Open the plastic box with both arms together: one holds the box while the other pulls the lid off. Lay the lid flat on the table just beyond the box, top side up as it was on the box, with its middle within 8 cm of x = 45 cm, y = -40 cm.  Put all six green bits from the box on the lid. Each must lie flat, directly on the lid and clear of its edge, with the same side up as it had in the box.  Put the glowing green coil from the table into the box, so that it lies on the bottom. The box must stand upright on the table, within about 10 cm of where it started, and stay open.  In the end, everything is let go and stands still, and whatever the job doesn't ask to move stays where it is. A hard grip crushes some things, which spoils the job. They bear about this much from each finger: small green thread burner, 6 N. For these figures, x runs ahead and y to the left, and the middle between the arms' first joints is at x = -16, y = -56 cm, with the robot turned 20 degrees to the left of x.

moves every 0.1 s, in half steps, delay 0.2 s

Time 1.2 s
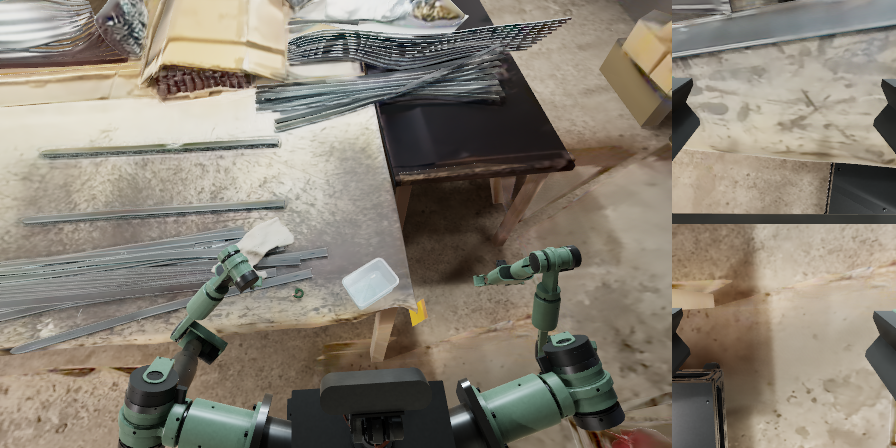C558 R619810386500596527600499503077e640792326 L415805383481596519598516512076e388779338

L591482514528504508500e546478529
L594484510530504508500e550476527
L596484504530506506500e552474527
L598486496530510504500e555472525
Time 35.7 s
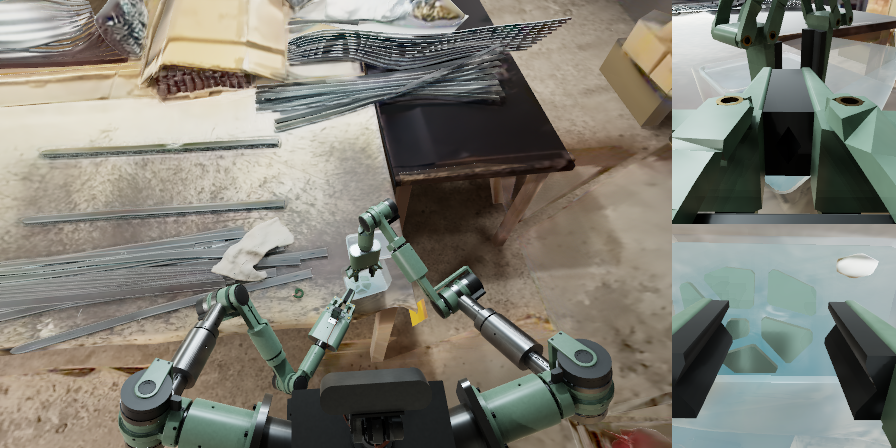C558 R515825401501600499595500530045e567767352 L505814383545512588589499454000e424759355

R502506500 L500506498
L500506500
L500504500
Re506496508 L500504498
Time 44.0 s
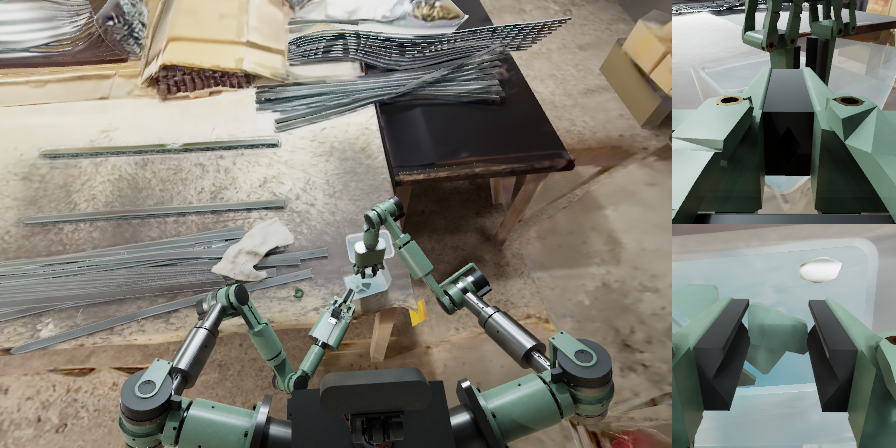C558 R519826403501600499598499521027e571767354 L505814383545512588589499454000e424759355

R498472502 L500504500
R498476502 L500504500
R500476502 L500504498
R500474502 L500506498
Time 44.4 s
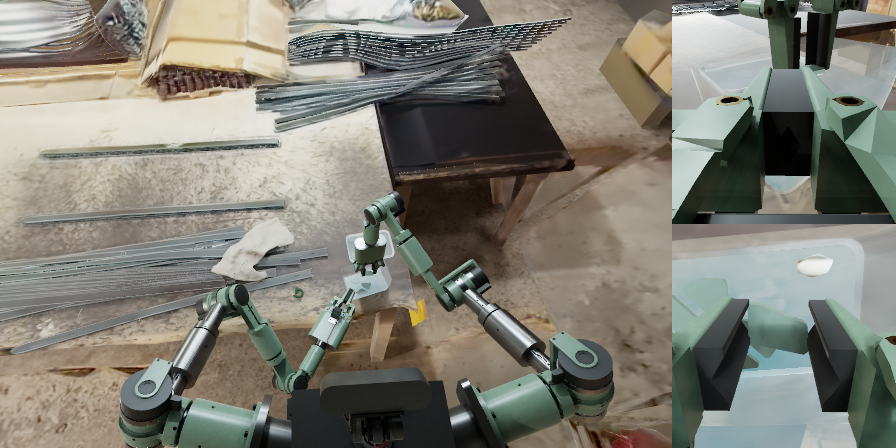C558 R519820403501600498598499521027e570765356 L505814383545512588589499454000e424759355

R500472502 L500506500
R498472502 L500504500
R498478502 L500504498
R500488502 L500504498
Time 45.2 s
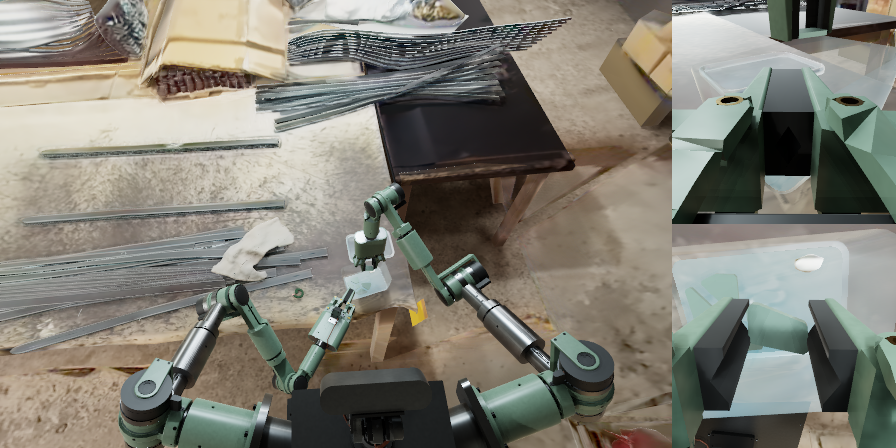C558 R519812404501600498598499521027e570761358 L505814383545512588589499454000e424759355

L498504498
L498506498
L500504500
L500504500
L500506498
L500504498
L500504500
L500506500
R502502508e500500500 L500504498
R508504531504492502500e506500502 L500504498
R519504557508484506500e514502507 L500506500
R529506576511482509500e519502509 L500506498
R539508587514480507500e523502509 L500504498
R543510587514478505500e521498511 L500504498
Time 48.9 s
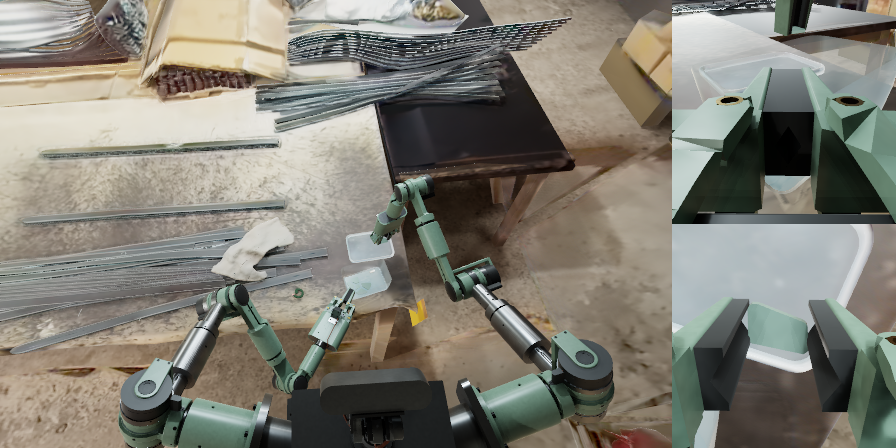C558 R533818434493599513589500546027e577762361 L505814383545512588589499454000e424759355

R502526498 L500504498
R504528496 L500504498
R502528496 L500506500
R502524498 L500504500
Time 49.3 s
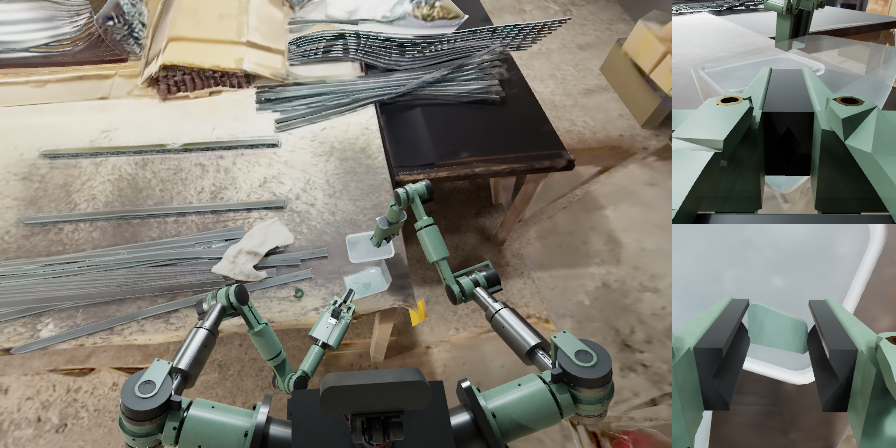C558 R533824434493599514589500546027e578765359 L505814383545512588589499454000e424759355

R500516500 L500504498
R500512500 L500506498
R500510500 L500504500
R500508498 L500504500
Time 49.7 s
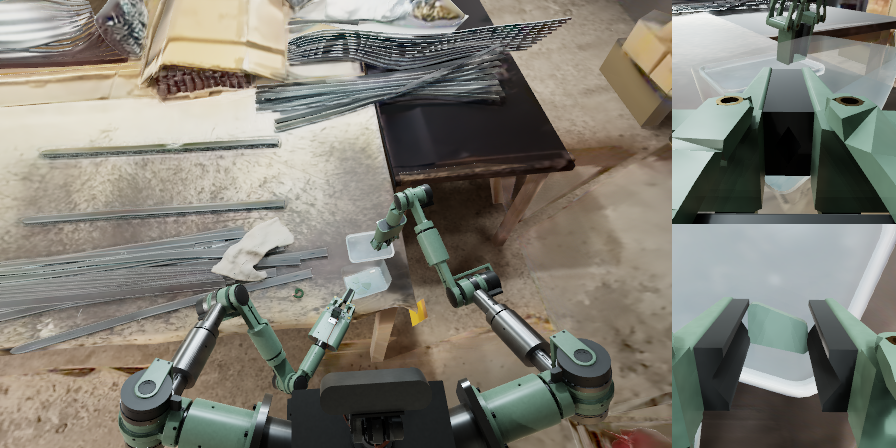C558 R534828434493599514589500546027e578766358 L505814383545512588589499454000e424759355

R500504498500502500514 L500506498
R500502500500502500510 L500504498
R498500500500500500507 L500504500
L498506500
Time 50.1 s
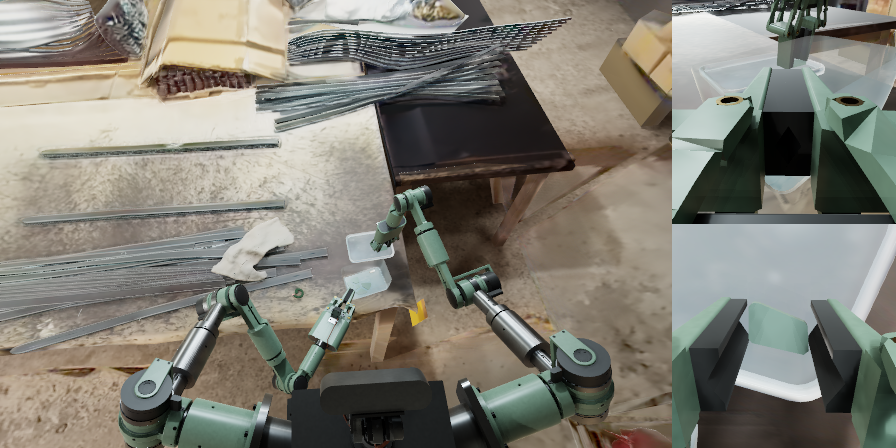C558 R534830433493599513589500545033e578767358 L505814383545512588589499454000e424759355

L500504498
L500504498
R500490500 L500506498
R500478500 L500504500
R498474498500500500506 L500504500
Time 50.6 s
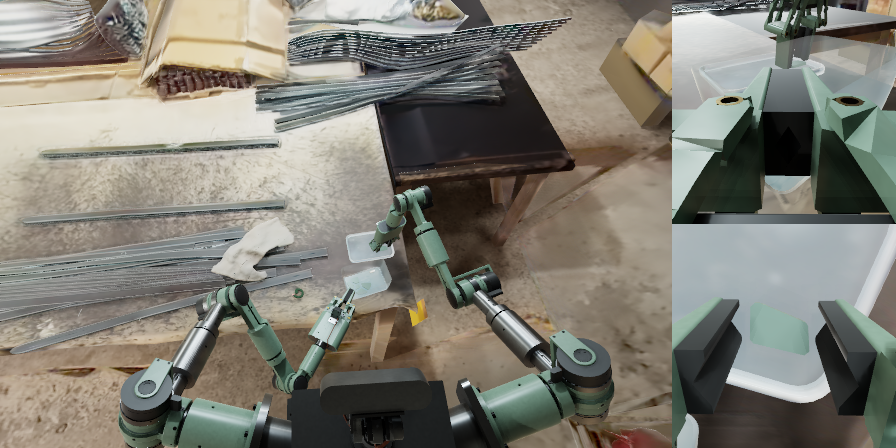C558 R534830433493599513589500545036e578767358 L505814383545512588589499454000e424759355

R496474494500500500506 L500506498
R494474494500500500506 L500504498
R494474494 L498504498
R496480496 L498506500
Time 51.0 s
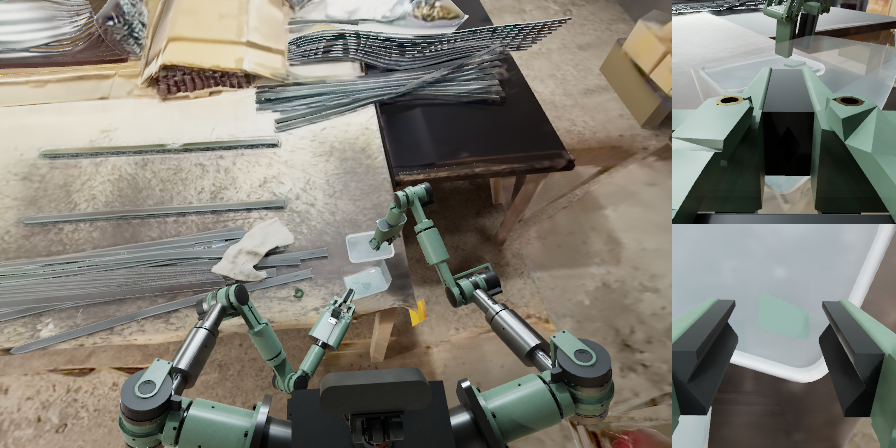C558 R533824432493599513589500545040e578766358 L505814383545512588589499454000e424759355

R496480496500500500508 L500504500
R494474494500500500508 L500504498
R494472494500500500506 L500504498
R494472494 L500504500
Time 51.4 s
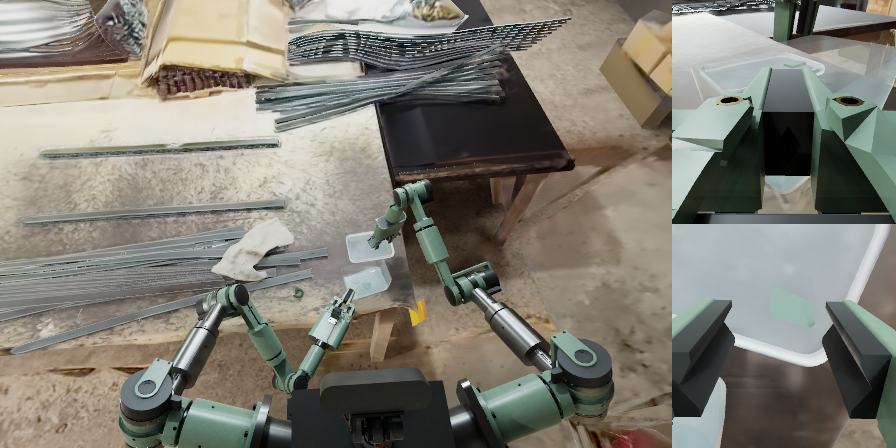C558 R532820431493599513589500545045e577764359 L505814383545512588589499454000e424759355

R496480496 L500506500
R498492498 L500504498
L500504498
L500504498
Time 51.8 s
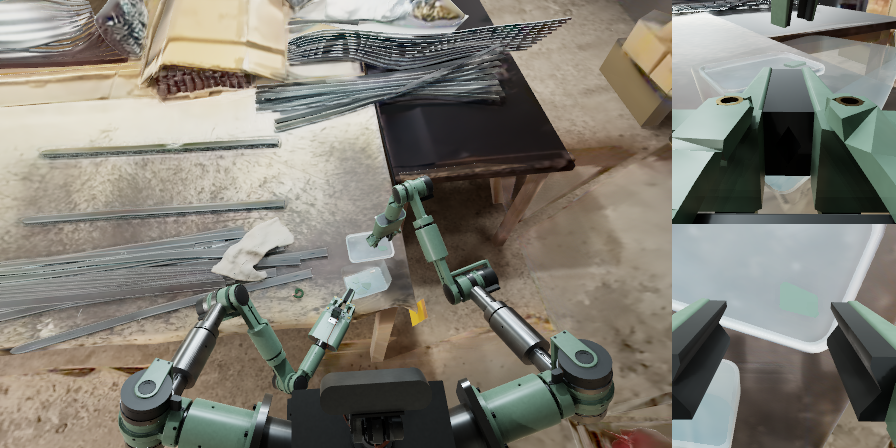C558 R532815430493599513589500545047e576763360 L505814383545512588589499454000e424759355

L500504500
L500506500
L500506498
L500504498
L498504500
L498504500
L500504498
L502504498
L500504500
L498506500
R492500494500502500500e496500498 L500506498
R475500476496508500500e488498497 L500504498
R457498455492512500500e478492495 L500504498
R442494436488516499500e470490492 L500504498
R437494424486520497500e465488490 L500504500
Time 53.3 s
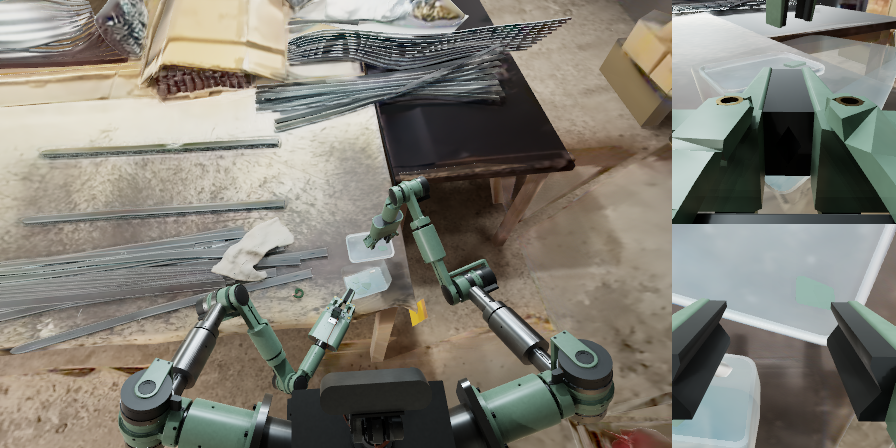C558 R528814426494599512591501541047e574763359 L505814383545512588589499454000e424759355

R439494420488522495500e463488488 L500506500
R445494422490520493500e467490488 L500506498
R456494431490518493500e469490488 L500504498
R469494446492514494500e477492491 L498504500
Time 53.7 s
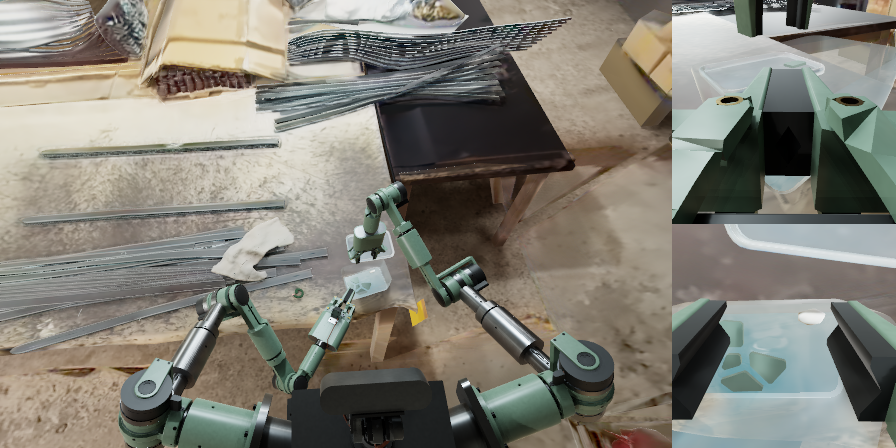C558 R515813410497600503597502525047e567760357 L505814383545512588589499454000e424759355

R482496467496508496500e486496495 L498504500
R493498488e496500498 L500504498
L500504498
L500504500
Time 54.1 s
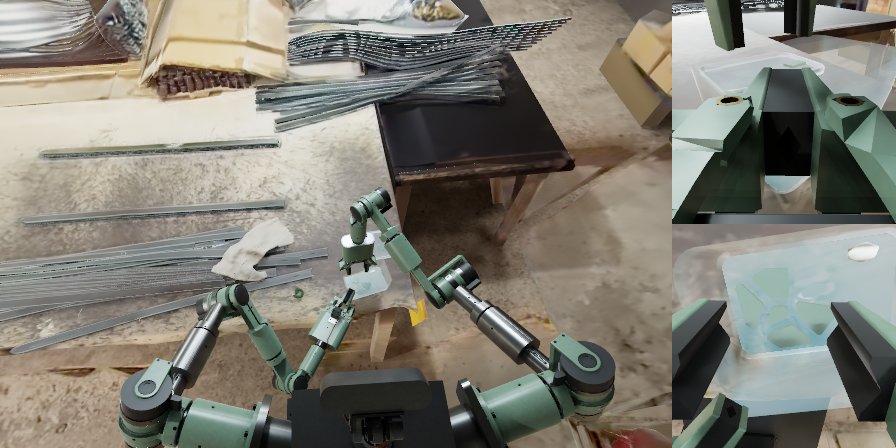C558 R509813400501600498599499516047e562758355 L505814383545512588589499454000e424759355

L500504500
L500506498
L500506498
L500504498
L498504500
L500504500
L500504500
L500504498
L500506498
L500506498
L500504500
R500512500500500500495 L500504500
R500524502500500500495 L498504498
R500528502500500500495 L498506498
R500528502500500500490 L500504500
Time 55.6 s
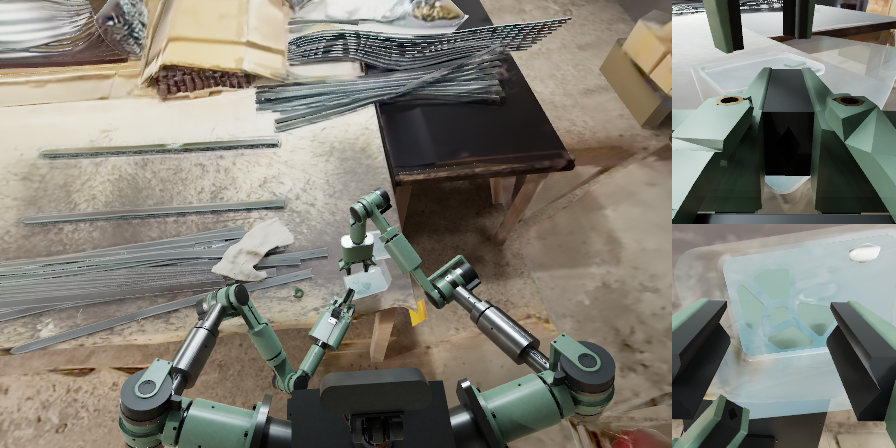C558 R509814400501600499599499516045e562759355 L505814383545512588589499454000e424759355

R500522502500500500490 L500504500
R500522502500500500490 L500506498
R498526502500498500490 L500504498
R500528500500498500490 L500504498
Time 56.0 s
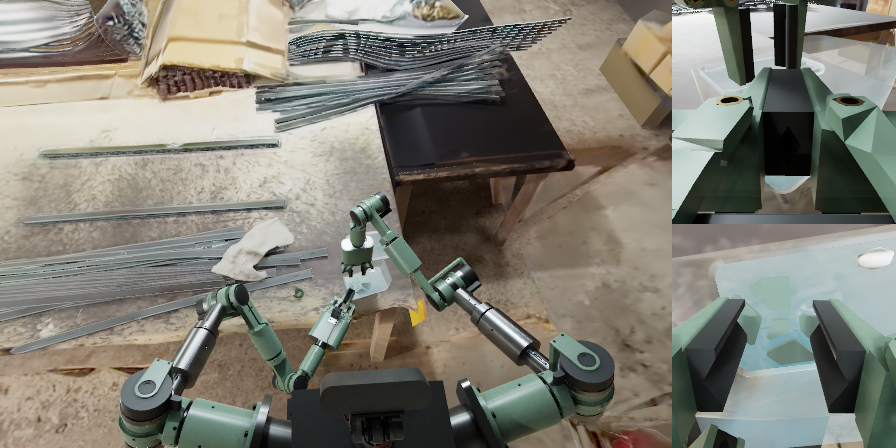C558 R509819401501600499599499515031e563761354 L505814383545512588589499454000e424759355

R500528500500500500490 L500506500
R500522502500500500490 L500504500
R500516500500500500495 L500504498
R500518500500500500493 L500504498
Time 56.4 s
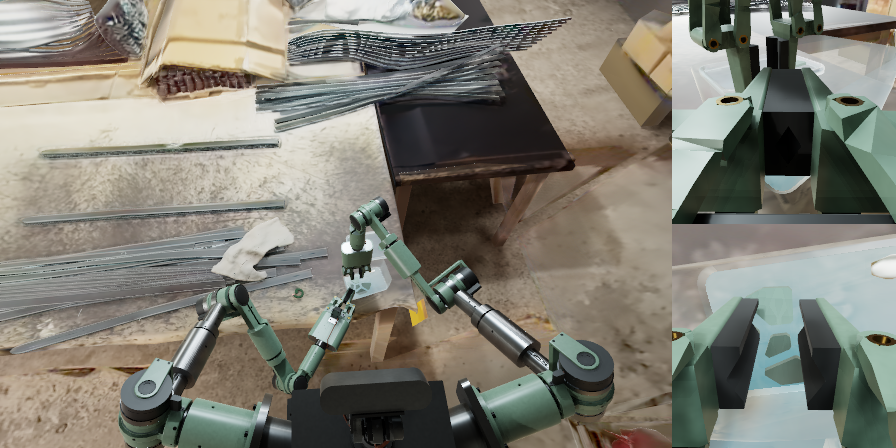C558 R509825401501600499599500516016e563762353 L505814383545512588589499454000e424759355

R500516500500500500495 L500504500
R500512500500500500495 L498506500
R500512498 L500506498
R500512498 L500504498
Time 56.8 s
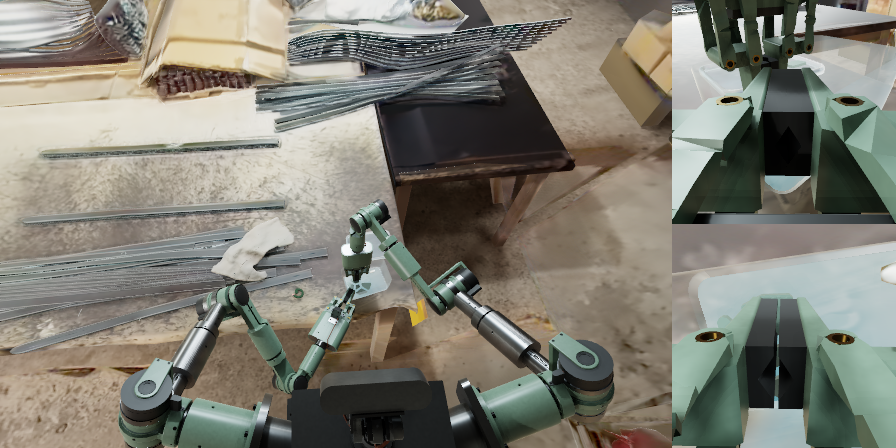C558 R509828402501600499599500515001e564763352 L505814383545512588589499454000e424759355

R500512500e508502504 L500504498
R500512500e510502507 L500504500
R512506503 L500504500
R524502503 L498506498
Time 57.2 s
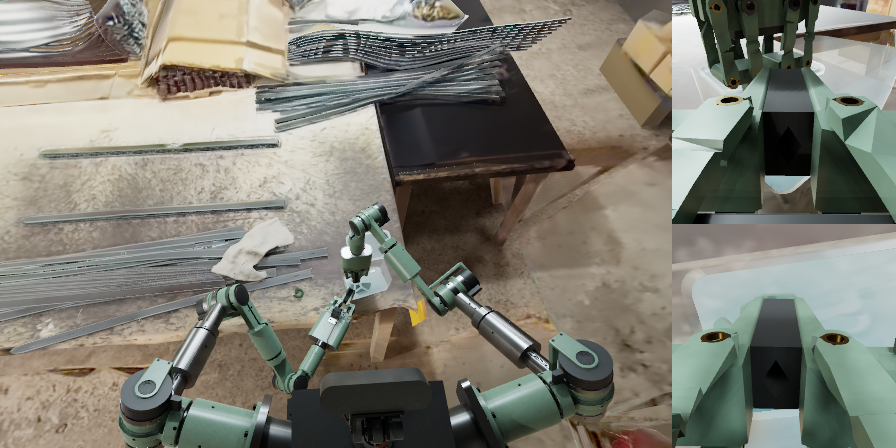C558 R509831401501600499599500516000e565764352 L505814383545512588589499454000e424759355

R528502504 L500506498
R526502504 L500504500
R516502503 L500504498
R516502501 L500504498
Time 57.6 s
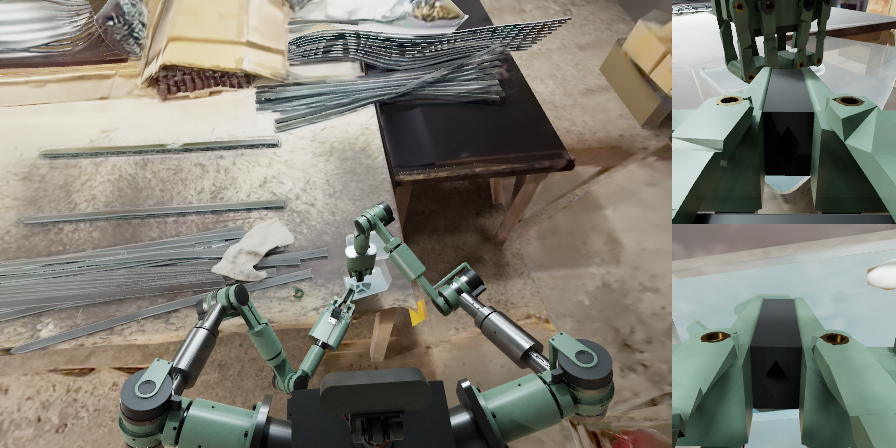C558 R512831402500600499599500516000e568766353 L505814383545512588589499454000e424759355

R520502501 L500504500
R520502501 L500506500
R510488501 L500506498
R502478502 L500504498
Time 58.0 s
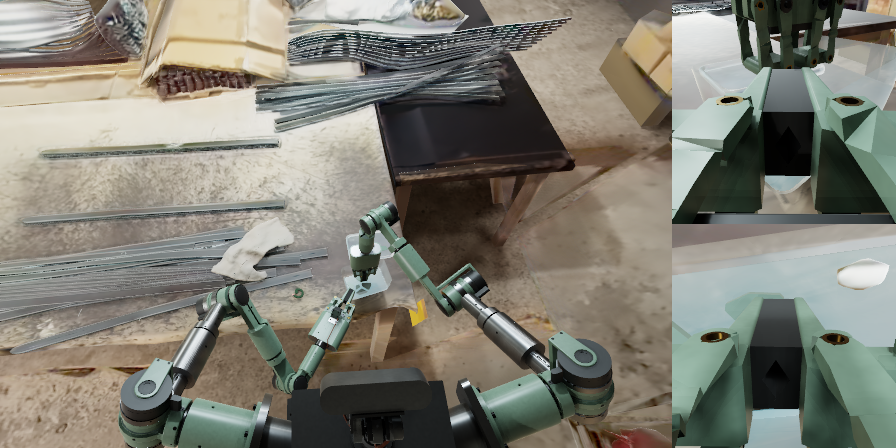C558 R516831402500600499599500516000e570768353 L505814383545512588589499454000e424759355

R496484502500500500540 L500504498
R492496500500500500540 L500504500
R492500498500500500531 L498506500
R494498498500500500512 L500506498
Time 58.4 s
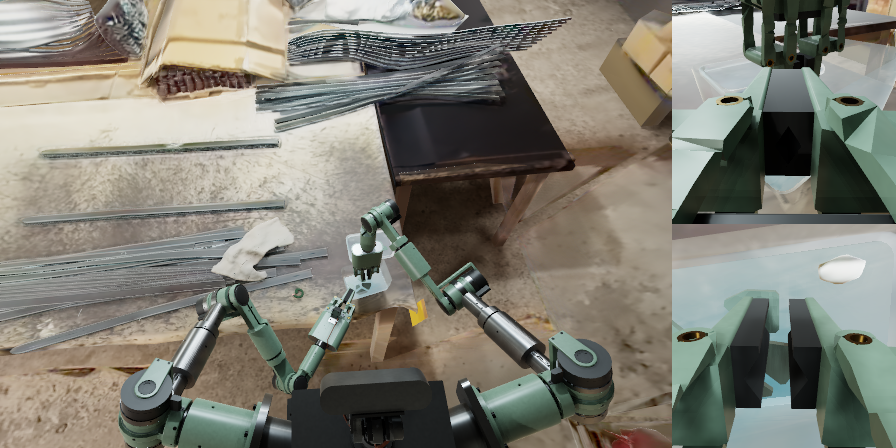C558 R517829402501600499599499516019e571767354 L505814383545512588589499454000e424759355

R494498500 L500504498
R494500500 L500504498
R494500498 L500504500
L500504500
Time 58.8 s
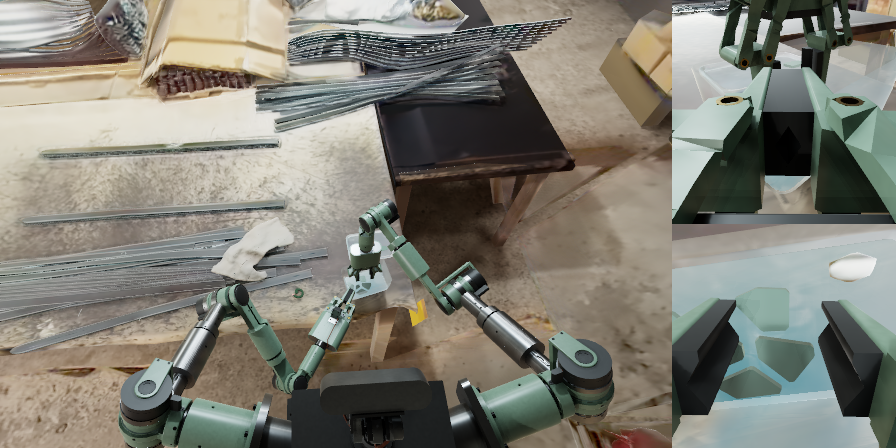C558 R516829402501600498599499516039e570767354 L505814383545512588589499454000e424759355

R498502500 L500504498
R500504500 L500506498
R500504500 L498506500
R500504500 L498504500
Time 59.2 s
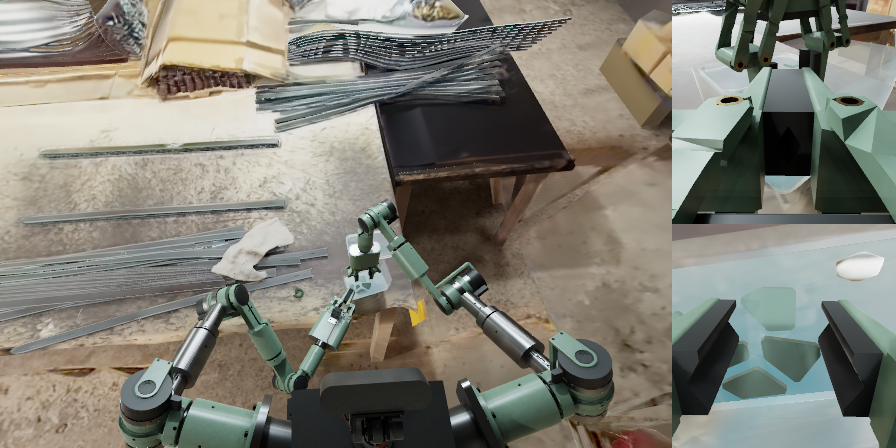C558 R515829402501600498599499516039e569767354 L505814383545512588589499454000e424759355

R500506500 L500504500
R500506500 L500504498
R500504500 L500504498
R500504500 L500504500
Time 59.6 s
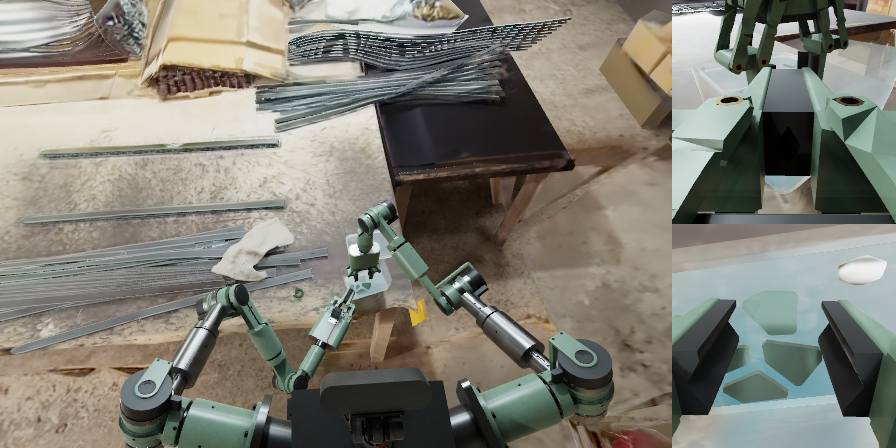C558 R515829402501600499599499516039e569767354 L505814383545512588589499454000e424759355

R500506500 L500506498
R500504500 L500506498
L500504500
L500504500
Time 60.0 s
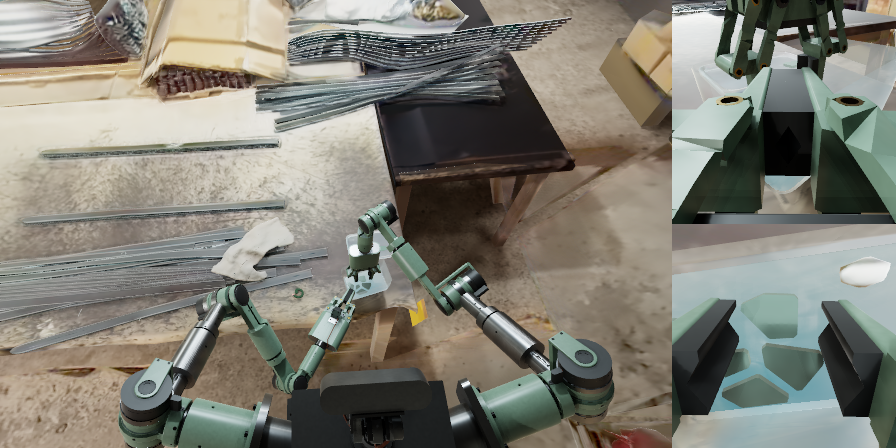C558 R515830402501600499599499516039e569767353 L505814383545512588589499454000e424759355

L500504498
L500504498
L500506498
L498506500
L498504500
L500504498
L500504498
L500504500
L500504500
L500504498
L500506498
R496500500 L500504500
R492502502 L500504500
R494502500 L500506500
R498502500 L500504498
R500510500 L500504498
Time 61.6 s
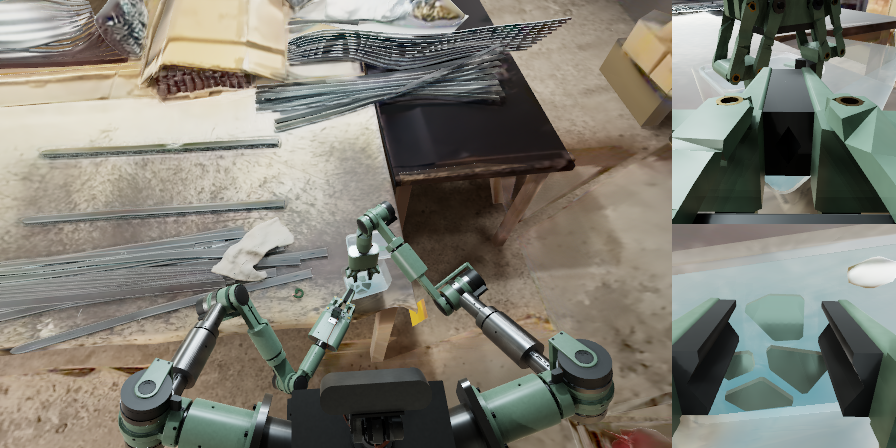C558 R514831402501600498599499516039e569767353 L505814383545512588589499454000e424759355

R500516500 L498506500
R500510500500500500495 L500504500
R500500500500500500495 L500504498
R500500500500500500495 L500506498
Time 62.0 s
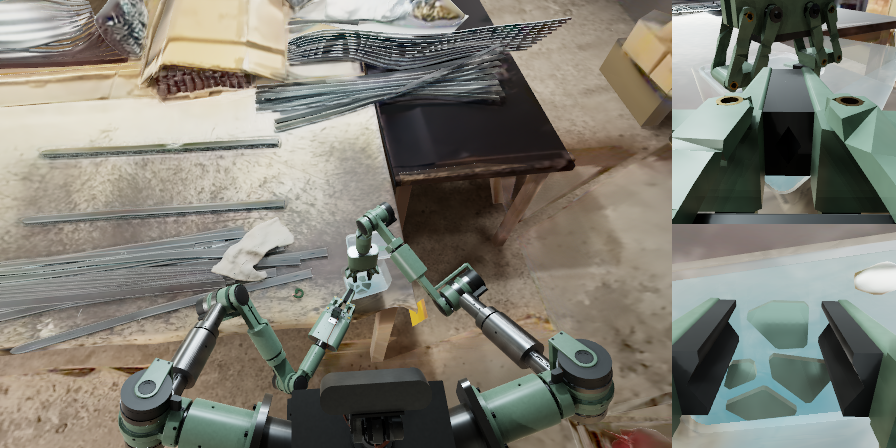C558 R514832402501600499599500516039e569767353 L505814383545512588589499454000e424759355

R500502500500500500490 L500504500
R498502500500500500495 L500504498
R500502500500500500490 L500504498
R500506494498500500490 L500504498
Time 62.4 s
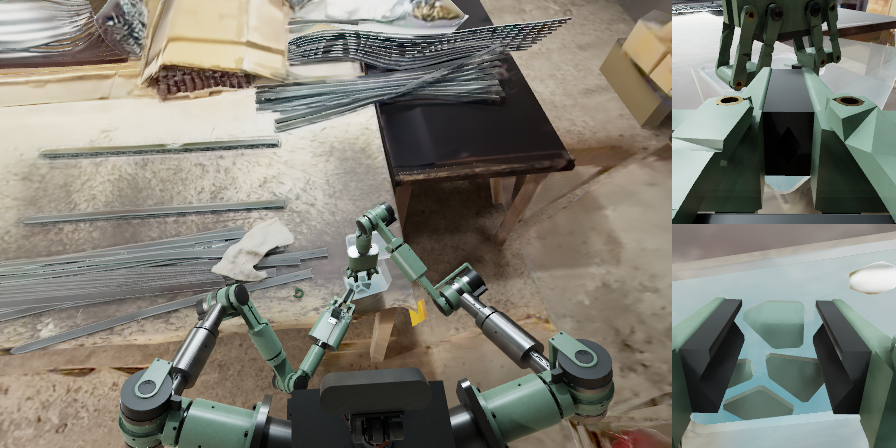C558 R514832403501600499599499516031e569767353 L505814383545512588589499454000e424759355

R500498498500500500495 L500506500
R500500500500500500490 L500504500
R500502498500500500490 L500504498
R500502498500500500495 L500506498
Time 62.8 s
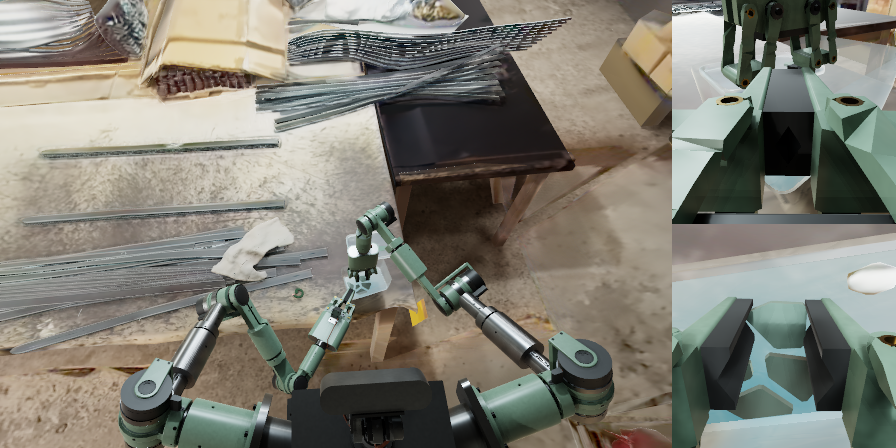C558 R514832403501600499599499516024e569767353 L505814383545512588589499454000e424759355

R500502498500500500495 L500504498
R498490498500500500495 L500504498
R498480500500500500505 L500504500
R500476500 L498504500
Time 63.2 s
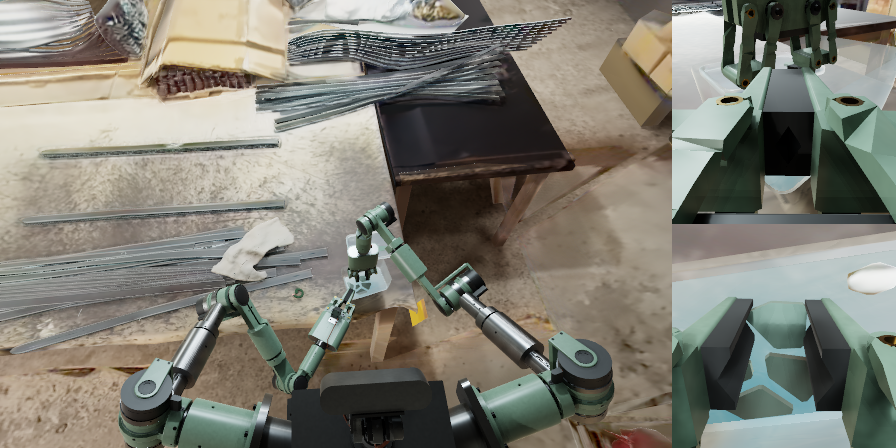C558 R514832402501600499599499516024e569767353 L505814383545512588589499454000e424759355

R500472500 L498506498
R500472500 L500506498
R500482502 L500504500
R500482502 L500504500
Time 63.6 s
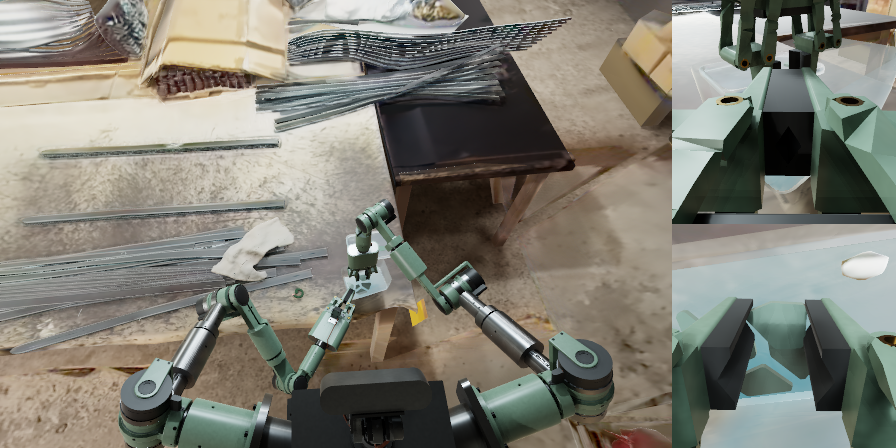C558 R514827402502600499599499516024e568765354 L505814383545512588589499454000e424759355

R500476500 L500504498
R498472500 L500504498
R498472500 L500506498
R500476502 L500506498
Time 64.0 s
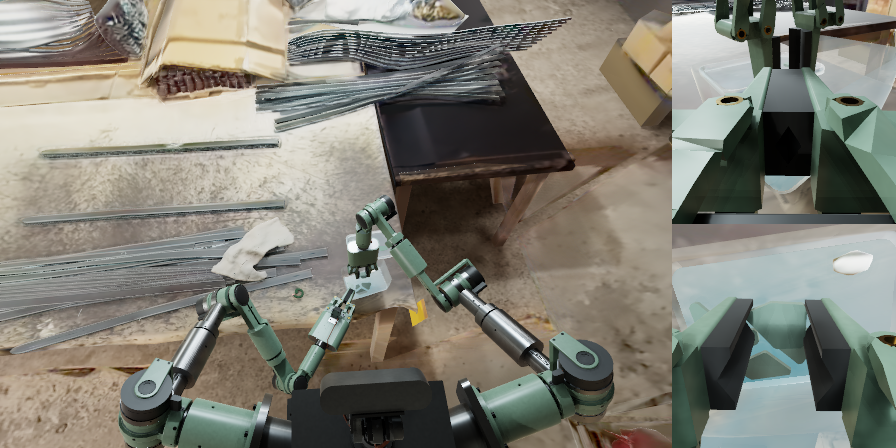C558 R514823402502600499599499516024e568764355 L505814383545512588589499454000e424759355

R500476502 L500504500
R500474500 L500504500
R498472500 L500504498
R498472500 L500504498
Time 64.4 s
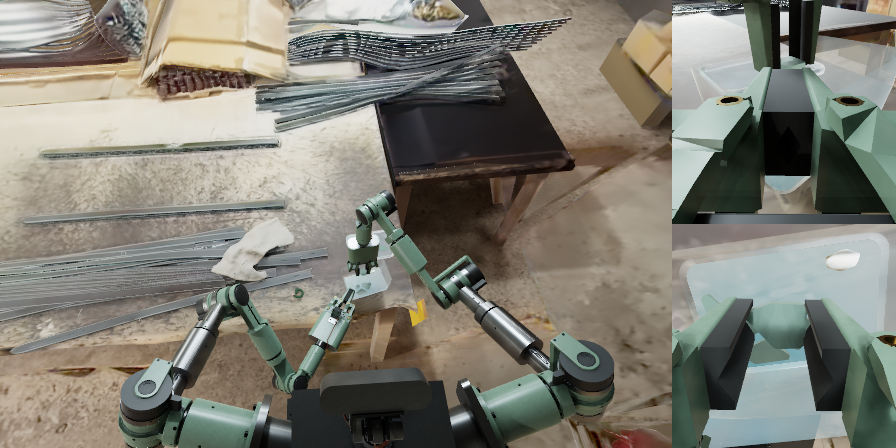C558 R514817402502600499599499516024e567761356 L505814383545512588589499454000e424759355

R500476502 L500506500
R500488502 L500506500
L500504498
L500504498
